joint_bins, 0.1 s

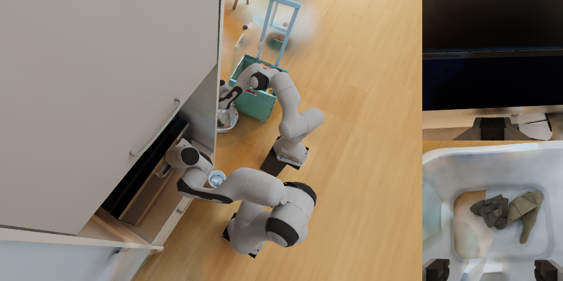R joints -33 73 17 -89 -31 153 -75, 591 -445 174, -4 9 -100, 86 51 1, 76. L joints 13 -30 -20 -153 -16 157 50, 471 251 731, 55 0 -83, 0 -100 0, 0. Camera 74 488 1789, 23 -36 -90, -85 -53 0

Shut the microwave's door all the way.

128 128 128 128 128 128 128 255 125 112 132 121 127 118 129 0
